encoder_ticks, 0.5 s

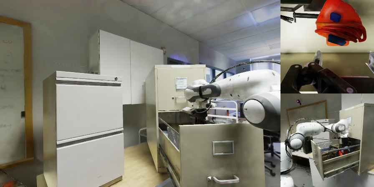R joints -19 10 -12 -84 -2 94 92, 528 -322 298, -1 -7 -100, 84 -54 2, 80. Camera 43 514 555, 81 -58 2, -58 -81 -3
1836,2160,1908,1098,2024,3121,3097,80

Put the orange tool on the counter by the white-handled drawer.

1834,2159,1908,1025,2041,3178,3106,80
